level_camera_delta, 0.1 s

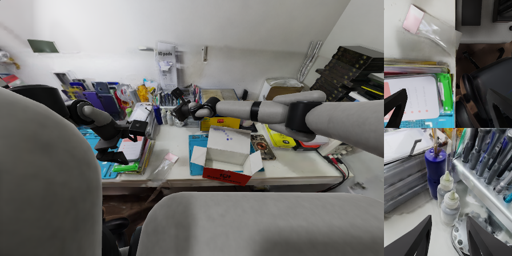R -89 425 529, -69 51 51, 59 -2 81, 38. L -209 366 249, 24 97 -1, 0 -1 -100, 89. Base. Camera 549, 0 72 70, 100 0 0

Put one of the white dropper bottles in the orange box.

R496512507500500500501 L500500500500500500499 B500500500
